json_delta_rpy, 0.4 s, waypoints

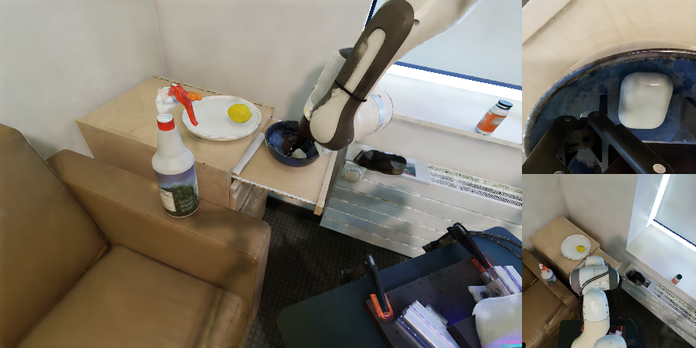R 586 77 -12, 29 7 -95, -20 98 1, 72. Camera 62 417 484, 66 -28 -70, -33 -94 7

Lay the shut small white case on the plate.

{"arm": {"position": {"x": 2.2, "y": 0.6, "z": 0.6}, "rotation": {"roll": -0.2, "pitch": -0.2, "yaw": -0.7}}}
